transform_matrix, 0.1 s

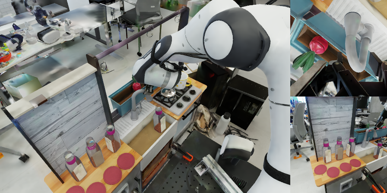R 652 -254 230, 42 0 -91, -58 76 -27, 50. Camera 153 295 919, 48 -52 -71, -74 -68 0
matrix: -0.693 -0.585 0.422 0.652 -0.646 0.764 -0.001 -0.254 -0.322 -0.274 -0.906 0.230; gripper: 0.050

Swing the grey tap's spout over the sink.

matrix: -0.691 -0.586 0.423 0.664 -0.648 0.762 -0.003 -0.254 -0.321 -0.276 -0.906 0.209
